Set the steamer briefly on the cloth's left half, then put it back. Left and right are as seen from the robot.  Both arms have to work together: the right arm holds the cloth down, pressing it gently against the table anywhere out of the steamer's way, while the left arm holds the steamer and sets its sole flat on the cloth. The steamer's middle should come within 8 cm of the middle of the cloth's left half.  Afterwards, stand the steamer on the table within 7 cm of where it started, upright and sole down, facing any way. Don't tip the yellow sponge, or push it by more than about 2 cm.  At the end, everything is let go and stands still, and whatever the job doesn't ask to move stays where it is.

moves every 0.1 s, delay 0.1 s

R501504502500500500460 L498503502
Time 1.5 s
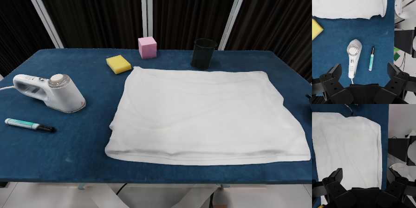C546 R560514308501600497496497400085e553426192 L435511314500600502494502400085e429427195

R501508503500500500460 L495506504
R503521508500500500460 L489516509500502500500
R505533512500500500460 L482526515499503500500
R508552517500500500460 L471541522499505500500
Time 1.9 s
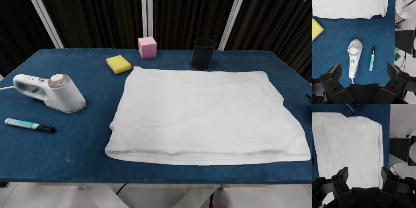C546 R560515310501600498496498400059e553425194 L434512315500600502494502400085e429426196

R512565520499500500460 L463552527498505500500
R515576523499500500460 L458562531498506501500
R517582525498500500463 L456568533497506501500
R517585525498499500471 L460572530497506501500
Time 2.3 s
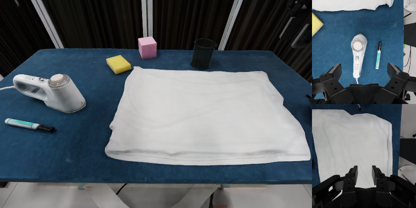C546 R561531316500600500495500400024e554421207 L425524323501600503490503401085e428422208

R517586524498499500480 L464573527497506501500
R515585521498499500489 L473567521497506501500
R513584518 L480560516497505502500
R511574513 L487544511498504502500
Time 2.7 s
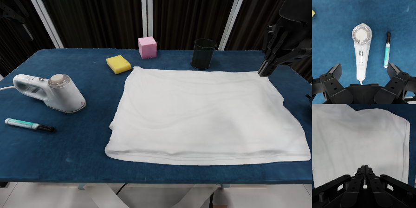C546 R565554323500600501495501400001e556419231 L417543329501600501485501401085e427419227

R509564511499499500500 L491531509499503501500
R507547509 L493518507
R505534507 L494509505
R504520505 L495505504
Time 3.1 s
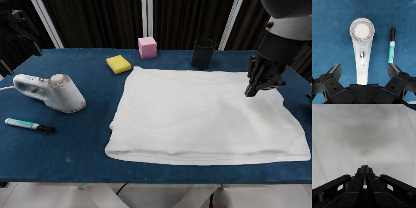C546 R566571325501600500496500400001e557422250 L415552331500600500483500401085e427419238

R504510504 L495503503
R504505503 L495503503
R503502502 L496504502
R503502501 L496504502
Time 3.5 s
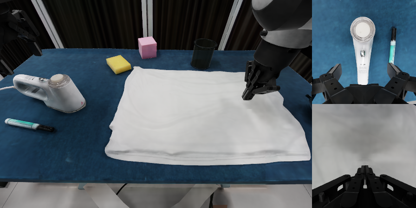C546 R566574326501600500496500400001e558423255 L414552331500600500483500402085e427419238

R503503501 L497504501
R503503500 L498503501
R503503500
R502502500
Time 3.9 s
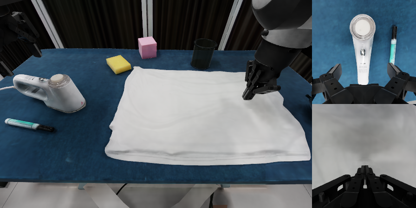C546 R567575326500600500496500400001e558423255 L414553331500600500482500402085e426419240

hold
hold
hold
hold
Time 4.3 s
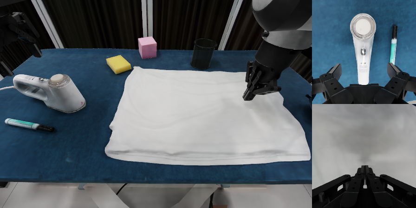C546 R567575326500600500496500400001e558424256 L413553332500600500482500402085e426419240

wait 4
R499503500 L501503500
R499507500 L501507500
R499513500 L501517501
R499517500 L501527501
R499518499 L501532500
R498518500 L502533499
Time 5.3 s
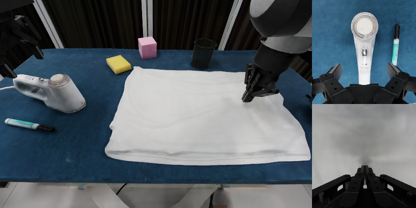C546 R568578326500600500496500400001e558424259 L413557332500600501482501402085e426419243

R498515501 L502528499
R498512502 L502522500
R498510502 L503516500
R497509502 L503513501
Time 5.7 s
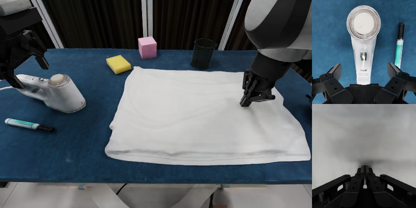C546 R568582326500600500496500400001e558426263 L413564332500600500483500402085e426420250

R497508502 L504508501
R497508502 L504505501
R497506502 L504503501500501500460
R497506502 L504502501500501500460
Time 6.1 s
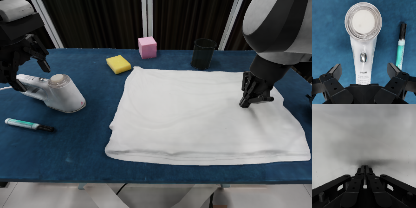C546 R568583326500600500496500400001e558427264 L413566332500600500483500402083e426421252

R497506502 L504502501500501500460
R497506502 L504502501500500500460
R497505502 L504502500500500500460
R497505502 L503502500500500500460
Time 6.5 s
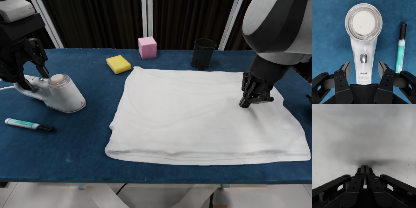C546 R568583326500600500496500400001e558427264 L413566332500600500482500402047e426421253

R497505502 L502501500500500500460
R497505502 L501500500500500500467
R497505502 L501500500500500500469
R497505502 L501500500500500500469
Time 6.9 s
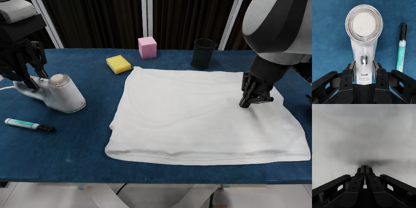C546 R568583326500600500496500400001e558427264 L414567332500600500482500402031e426421253

R497505501 L501500500500500500469
R497505501
R497505501
R497505501
R497505501
R497505501
R497505501
R497505501
R497505501
R497505501
R497505501
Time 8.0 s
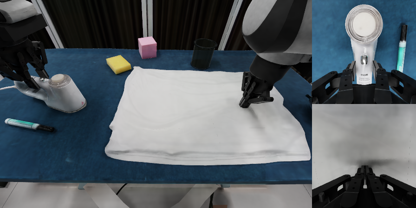C546 R568583326500600500496500400001e558427264 L414567332500600500481500402031e427421253

R497505501
R497505501
R497505501
R497505501
R497505501
R497505501
R497505501
R497505501 L499496499
R497505501 L499492499
R497505501 L502480499
R497505501 L505469499
R497505501 L523460498
R497505501 L540453498
R497505501 L560457498
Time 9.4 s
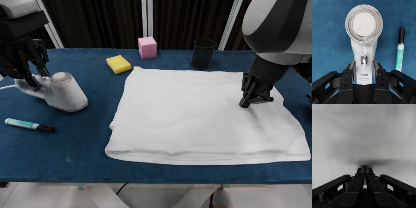C546 R568583326500600500496500400001e558427264 L417564332501600499482499402031e427420250

R497505501 L574465496
R497505501 L581475493
R497505501 L582482491
R497505501 L582485492
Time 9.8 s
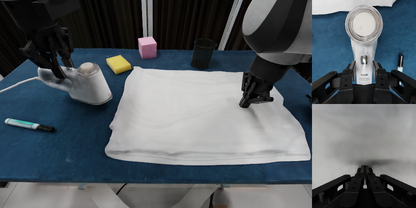C546 R568583326500600500496500400001e558427264 L440558332501600500481500402031e431419244

R497505501 L581485494
R497505501 L582485497
R497505501 L582486501
R497505501 L583488503
